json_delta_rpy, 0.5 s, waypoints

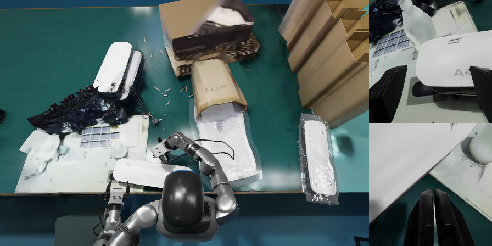R 251 157 89, -31 70 -64, 80 56 23, 2. L 120 307 118, 93 9 -35, -3 -94 -33, 66. Camera 7 -2 1007, 42 1 -91, -1 -100 -1

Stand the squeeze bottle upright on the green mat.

{"right": {"position": {"x": 0.0, "y": -0.2, "z": -0.2}, "rotation": {"roll": -0.1, "pitch": 0.0, "yaw": 0.0}, "grip": 0.03}, "left": {"position": {"x": 82.5, "y": 65.6, "z": 7.6}, "rotation": {"roll": 0.8, "pitch": 2.2, "yaw": 9.9}}}
